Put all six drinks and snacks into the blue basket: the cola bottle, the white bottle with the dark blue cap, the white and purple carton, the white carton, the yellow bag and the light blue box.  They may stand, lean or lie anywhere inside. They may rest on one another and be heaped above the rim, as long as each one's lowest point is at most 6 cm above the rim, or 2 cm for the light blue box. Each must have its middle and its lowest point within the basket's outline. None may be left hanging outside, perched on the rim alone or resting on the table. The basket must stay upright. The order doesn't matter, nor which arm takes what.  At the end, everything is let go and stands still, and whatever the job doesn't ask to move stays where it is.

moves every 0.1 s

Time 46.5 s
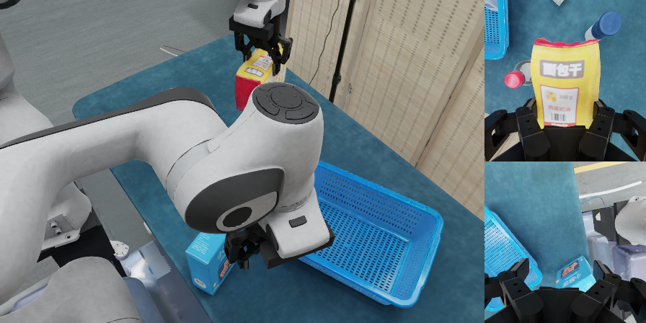C551 R512656323500600500407500464085e408584262 L511661451500600500410500544062e405569403

L522459481
L522476480
L522487481500501500490
L521497482
L520497481
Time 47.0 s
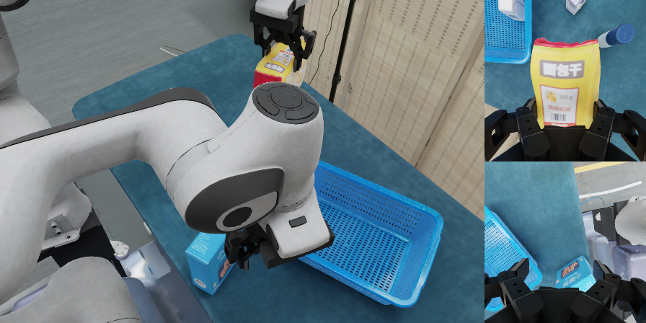C551 R512656323500600500407500464085e408584262 L523651441500600499411500545062e410571404

L521495480
L520496480500501500490
L520497480
L519497480500501501490
L519496479
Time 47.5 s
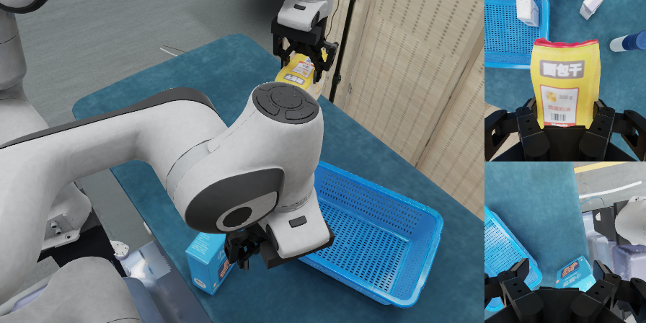C551 R512656323500600500407500464085e408584262 L532651432500600499411500546062e416573406

L520496478501501500490
L519497478
L518497478
L518496478500501500490
L518496478
